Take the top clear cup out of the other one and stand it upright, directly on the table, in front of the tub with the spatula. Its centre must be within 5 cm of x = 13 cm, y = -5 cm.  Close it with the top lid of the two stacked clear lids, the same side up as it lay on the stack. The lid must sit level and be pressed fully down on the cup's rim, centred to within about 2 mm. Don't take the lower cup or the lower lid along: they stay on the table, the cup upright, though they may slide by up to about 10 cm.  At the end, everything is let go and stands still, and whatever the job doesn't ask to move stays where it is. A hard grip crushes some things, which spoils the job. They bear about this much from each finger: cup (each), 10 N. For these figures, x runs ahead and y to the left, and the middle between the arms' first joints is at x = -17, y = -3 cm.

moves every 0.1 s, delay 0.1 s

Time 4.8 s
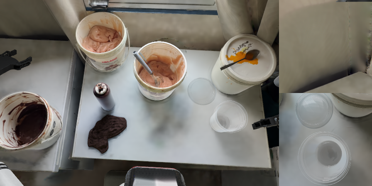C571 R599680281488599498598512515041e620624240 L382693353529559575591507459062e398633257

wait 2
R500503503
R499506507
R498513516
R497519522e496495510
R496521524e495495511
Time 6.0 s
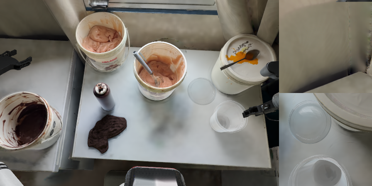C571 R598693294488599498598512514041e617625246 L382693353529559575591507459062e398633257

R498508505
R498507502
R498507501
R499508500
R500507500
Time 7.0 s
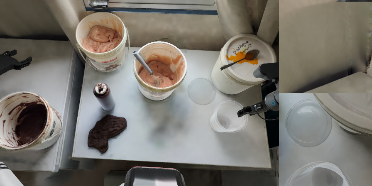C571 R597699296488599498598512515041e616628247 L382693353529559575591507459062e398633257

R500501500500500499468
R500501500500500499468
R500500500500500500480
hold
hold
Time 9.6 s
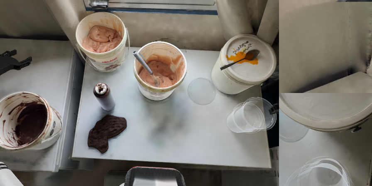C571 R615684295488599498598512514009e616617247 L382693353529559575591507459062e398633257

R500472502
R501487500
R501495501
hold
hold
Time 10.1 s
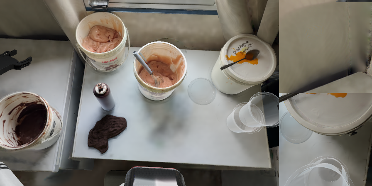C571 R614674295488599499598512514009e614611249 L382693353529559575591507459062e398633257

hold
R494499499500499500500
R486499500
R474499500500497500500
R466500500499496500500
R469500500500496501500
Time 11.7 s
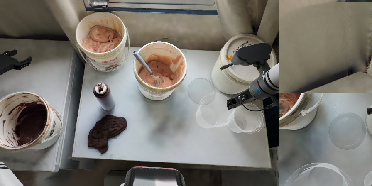C571 R572676297489599496595511530009e607611259 L382693353529559575591507459062e398633257

R463509501500495501500
R463509501500495500500
R464510501500496500500
R463512501500495501500
R465513501500495500500
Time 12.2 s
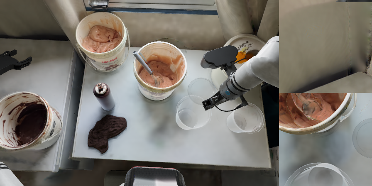C571 R554681297489599495592512536009e599615267 L382693353529559575591507459062e398633257

R465514500500496500500
R465515501500496501500
R466517500500496501500
R467518500500496500500
R467518500500496500500
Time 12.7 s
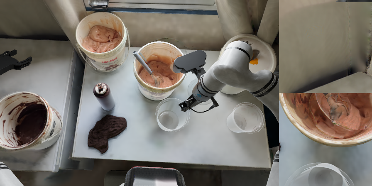C571 R537689298489599494590512543009e588619273 L382693353529559575591507459062e398633257

R468517500500496500500
R481510500
R486510500
R487513501
R485514499500499501500
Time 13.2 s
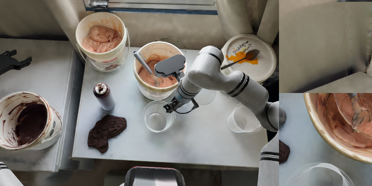C571 R526696298490599494588512546009e579623277 L382693353529559575591507459062e398633257

R487511499
R492508500
R494507500
R496507500
R496507500
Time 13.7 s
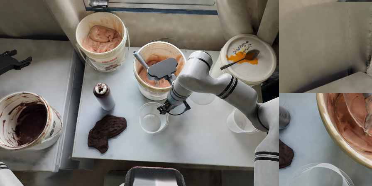C571 R522701298489599494587512547009e576626277 L382693353529559575591507459062e398633257

R497506500
R497506500
R498505500
R499505500
R500505500
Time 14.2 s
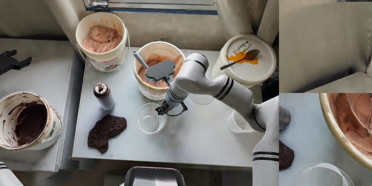C571 R521703298489599494587512547009e575627277 L382693353529559575591507459062e398633257

R500503500
hold
hold
hold
R499501500500499500514
R499501500500499500514
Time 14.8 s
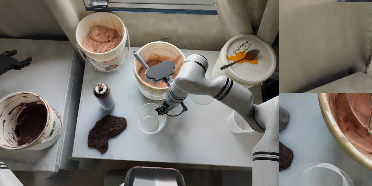C571 R521704298489599494587512547011e575628277 L382693353529559575591507459062e398633257

R500500500500500500509
hold
hold
hold
hold
L503497498499501501470
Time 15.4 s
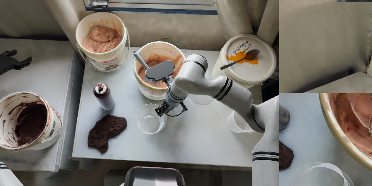C571 R521704298489599494587512547022e575628277 L382693353529559575591507459062e398631258

L506493495499502502470
R500495500 L507486493498504503481
R500496500 L507485493499502504500
R500493500 L509474492499503505500
R503489501501499499478 L513471487497506505500
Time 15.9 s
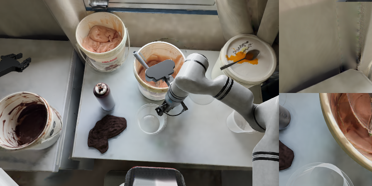C571 R521703298489599494587512547022e575627277 L386690349531563571588509454033e398616259

R505485502502499499478 L516467486497507506500
R507485502502499500490 L518470486497507506500
R512489502504496499500 L518470486498508507500
R517492503506494499500 L518471485497508507500
R519494504506494498500 L519471484497508506500
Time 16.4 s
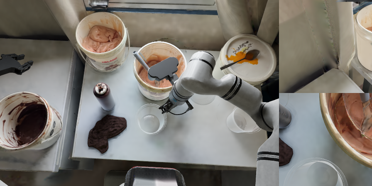C571 R524697299491600499585509552000e578623277 L396678340533572562580513442033e402594255

R513496504504497499500 L513480492499505504500
R515498503505496499500 L514484490498505504500
R521498504508493498500 L520485483496507506500
R524498505509492498500 L525480482497509506500
R523498506509492498500 L526483482497508506500
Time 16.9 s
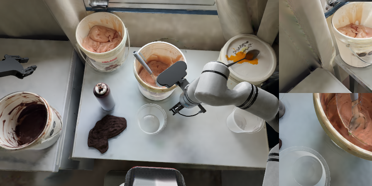C571 R533695300493599509578500562000e587622274 L405669331533578552571516431033e407582250

R524499506509493498500 L527488480497508506500
R524499507509493498500 L529489481497509506500
R516500505506496499500 L517492490498505504500
R513502506506496499500e513507491 L519494490499506504500
R515504508507493499500e516510488 L523498481497507506500
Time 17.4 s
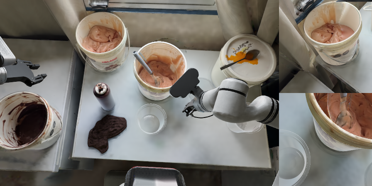C571 R543695303494597522570488571000e597622268 L417665322531585543560518422033e412572242

R520506509508493498500 L530495479496509506500e522482492
R514504507506496499500 L520495489499506504500e522486500
R512505508505496499500 L527494491499507503500
R514507511507493498500 L528497483497507505500
R518509512508493498500 L531497480496509506500
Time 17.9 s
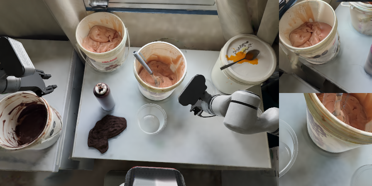C571 R550697307494594534560477576000e604625262 L428665312528589535550517415033e420566238

R513507508506496499500 L521497488498507504500e524490500
R513507508506496499500 L520498487497506505500e530489501
R514508511507493498500 L527498481496507506500
R519510512508493498500 L532498478496509506500
R512507507505495499500 L519499486497506504500e529493499
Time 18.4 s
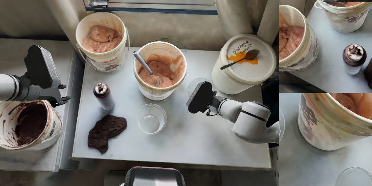C571 R557701313492589545550465579000e612629253 L440664302524594526538516409033e433561236

R513508507506495499500 L519500487497506504500e535495501
R515509513509493498500 L526502483496507506500
R519512511508493498500 L529502481496508506500
R514513515507494499500 L528504483496508506500
R513515519506495499500 L529506482496508506500e539501497
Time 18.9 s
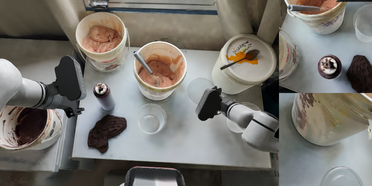C571 R564705318488582555538452579000e617632243 L453664294518597517525513404033e448558234

R506511513504497499500 L520505487497506505500e532502499
R502511512502498500500e497514499 L518505489497505505500
R499513516502497500500 L523506487496506505500
R497514517 L525508487496507505500
R494512515 L522508490497506505500
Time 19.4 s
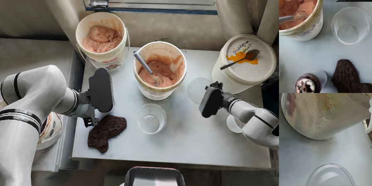C571 R567711327486579560533447578000e617638241 L465667287512599509513508401033e461560232

R493510514 L519507491497505505500
R494510513 L517507492497504504500
R495509511 L514506493498504503500
R495508510 L513506494498504503500
R495507509 L513505494498503503500
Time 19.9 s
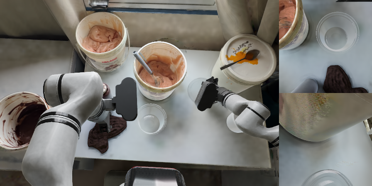C571 R566716334486579560533447578000e613642245 L474671282505600504505504400033e471562232

R495507508 L511504495499503503500
R497504504 L506502497
R498504503 L506502497499501501500e499500501
R498504505 L507503497499501501500e499500503
R497504503 L504502499
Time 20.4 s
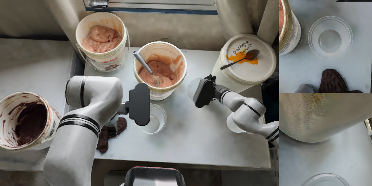C571 R565719337486579560533447578000e611643247 L479673280502600502501502400033e474564232

R497503502 L504501499499501501500
R498504502 L504502498
R498504503 L504502498499502501500
R498502502 L504502497
L505502498499501501500
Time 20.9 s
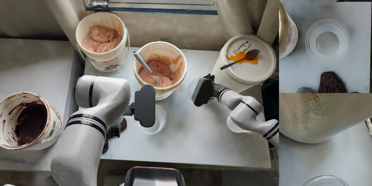C571 R564720338486579560533447578000e610644248 L481673279501600501498501400033e475565232

L504502498
L502501499
hold
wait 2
R499502499
R499503499
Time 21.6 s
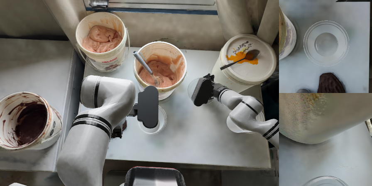C571 R564720338486579560533447578000e610644249 L482674279500600500498500400033e477565232

R500503500
R501504500
R501504500
R501504500
R501503500
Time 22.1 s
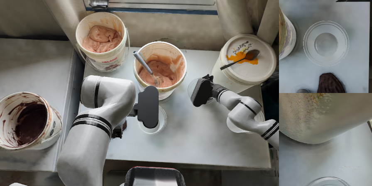C571 R564722338485579560533447578000e609645248 L482674279500600500498500400033e477565232

R501503499
R501504499
R501504500
R501504500
R501503500
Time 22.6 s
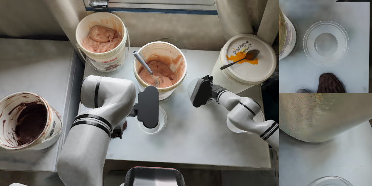C571 R564723338485579560533447578000e609646248 L482674279500600500498500400033e477565232

R501503500
R501504500
R501505499
R500500500
R500500500500500500500
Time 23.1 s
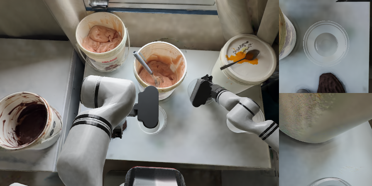C571 R563724339485578560533446578000e608647248 L482674279500600500498500400033e477565232

hold
hold
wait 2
R500499501
R499497502
R497495511
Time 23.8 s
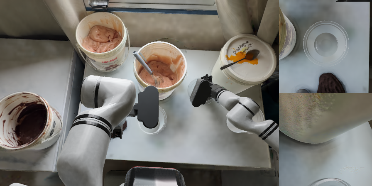C571 R563724339485578560533446578000e608647249 L482674279500600500498500400033e477565232

R495495519500501499500
R491497523
R489500523
R492505516
R493509508
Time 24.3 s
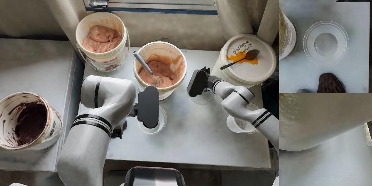C571 R562724348487579560533446578000e603646255 L482674279500600500498500400033e477565232

R498510498
R500506493
R503503487
R505502483
R509502481
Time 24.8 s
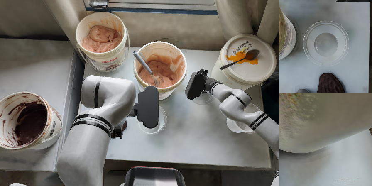C571 R560726347486578561532446577000e603648254 L482674279500600500498500400033e477565232

R510502481
R509502482
R509502484
R507498489
R506494494e504500494
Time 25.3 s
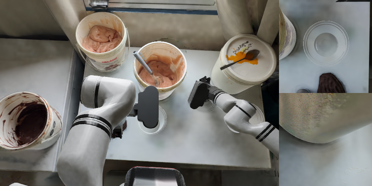C571 R563726338486578561532446578000e608649247 L482674279500600500498500400033e477565232

R504485490501499499500
R502480484503498499500
R506486475505497496500
R508492469507496495500
R507496465507495495500
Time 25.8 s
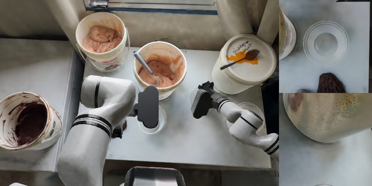C571 R563719329486575564527441576000e612649238 L482674279500600500498500400033e477565232

R509498465508494494500
R510500465510493494500e502517439
R509502472507495495500e496518444
R509504472508496496500
R508502472511493495500
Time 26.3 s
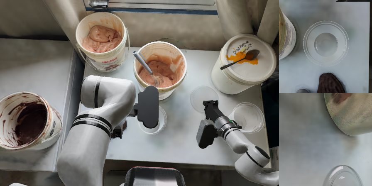C571 R566719313485567573511428568000e614655213 L482674279500600500498500400033e477565232

R509506475507495495500
R509504482507497497516e478507454
R508502485508495496516
R510504484506497497513
R506500491505497498500
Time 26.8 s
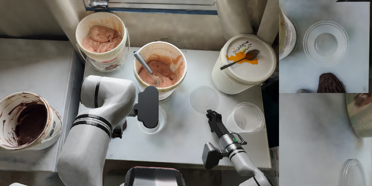C571 R570721302483557580496418557015e605657189 L482674279500600500498500400033e477565232

R506503496505498498500
R507504499505497497500e494501493
R507504500504497498500
R505502501504498499500
R503501501503499499500
